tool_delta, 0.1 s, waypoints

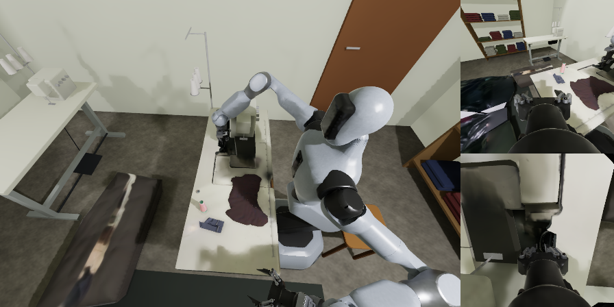R -44 1126 952, 6 99 12, -100 5 6, 27. L 88 867 53, -72 60 36, 44 -1 90, 90. Camera 1152, 0 80 61, 100 0 0

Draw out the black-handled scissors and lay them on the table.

R501501511500500500499
